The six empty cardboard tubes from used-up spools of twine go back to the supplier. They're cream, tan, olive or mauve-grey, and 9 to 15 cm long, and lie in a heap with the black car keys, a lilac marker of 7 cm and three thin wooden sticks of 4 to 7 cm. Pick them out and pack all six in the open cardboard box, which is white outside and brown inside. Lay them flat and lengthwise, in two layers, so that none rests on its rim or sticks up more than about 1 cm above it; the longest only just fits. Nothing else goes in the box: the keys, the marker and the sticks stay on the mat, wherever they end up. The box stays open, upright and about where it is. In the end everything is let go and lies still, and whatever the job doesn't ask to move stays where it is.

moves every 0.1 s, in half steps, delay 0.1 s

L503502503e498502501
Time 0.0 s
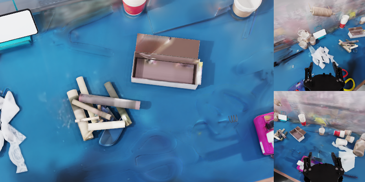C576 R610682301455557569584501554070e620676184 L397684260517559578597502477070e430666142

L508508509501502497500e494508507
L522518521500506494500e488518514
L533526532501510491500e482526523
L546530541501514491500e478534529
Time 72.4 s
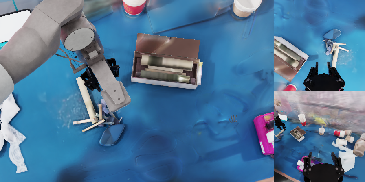C576 R610682301455557569584501554070e620676184 L479732310513597479412502452032e424633266

L448496459491518499500e475486482
L464496467493514499500e484490487
L479498481496508500500e491494493
L492498491e497498497
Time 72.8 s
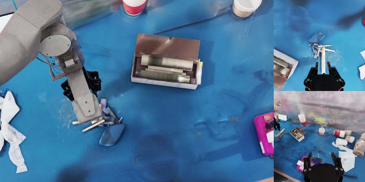C576 R610682301455557569584501554070e620676184 L469731303511595472407500463032e420630263

L499500498
hold
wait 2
L499508507
L495518513
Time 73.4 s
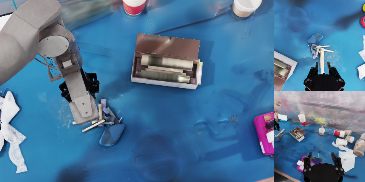C576 R610682301455557569584501554070e620676184 L468731303510595472407499464032e420631263

L495524515
L497522514e520498511
L497520512e520496511
L492516512
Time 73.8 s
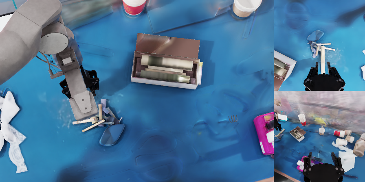C576 R610682301455557569584501554070e620676184 L468735305511595471407500464032e422632265

L494514511
L498512505
L500512500
L501514497
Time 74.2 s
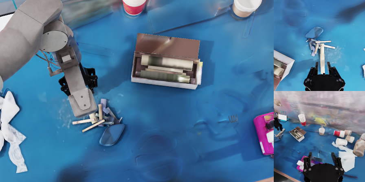C576 R610682301455557569584501554070e620676184 L467737307511595472407499464032e424633266

L502514495
L502512495
L503512497
L502512495
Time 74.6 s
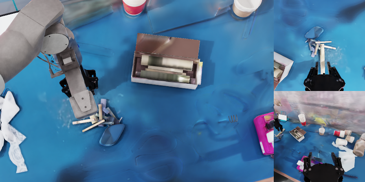C576 R610682301455557569584501554070e620676184 L467740306511595472407500464032e424634266

L500510496
L501508497
L501508497
L501510497
